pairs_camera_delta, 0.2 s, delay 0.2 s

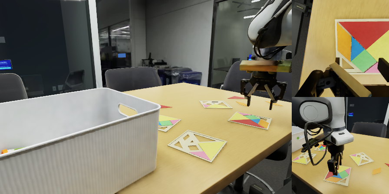R 432 35 654, 4 96 27, -75 -15 65, 68. Camera 273, -2 -97 -26

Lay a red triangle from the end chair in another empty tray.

position x=-9 y=+1 z=-1 rotation rx=-1.2 ry=-1.7 rz=+1.1 grip=+16
